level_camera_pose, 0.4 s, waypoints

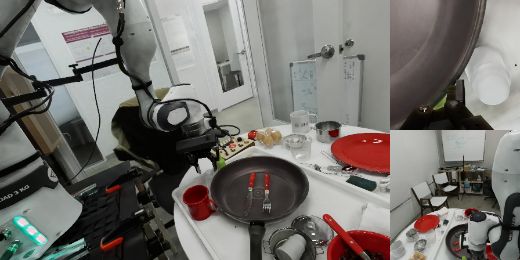R -71 415 640, 0 100 0, -99 0 11, 55. Camera 498, -10 35 93, 96 28 0
R482604410500600500401500511055

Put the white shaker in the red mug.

R483606411500600500401500512055
